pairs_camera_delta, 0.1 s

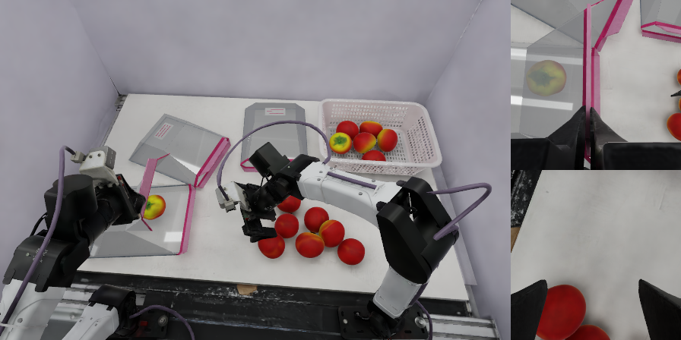R -20 137 803, -64 58 50, -30 -79 53, 88. L -260 62 703, 16 -42 89, 96 -15 -24, 3. Camera 838, -3 -57 -82

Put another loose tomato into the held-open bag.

R: position x=+41 y=+10 z=-11 rotation rx=+0.4 ry=-0.5 rz=-7.8 grip=-1 | L: grip=-3
